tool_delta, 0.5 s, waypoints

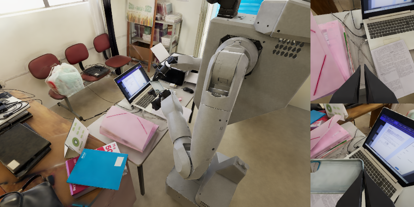R -4 724 1135, -70 66 -27, -34 1 94, 3. L -5 779 854, -42 82 39, 68 0 73, 9. Camera 939, 1 66 75, 100 -1 0

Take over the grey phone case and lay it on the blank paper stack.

R468538444498499500497 L435506545514484476491
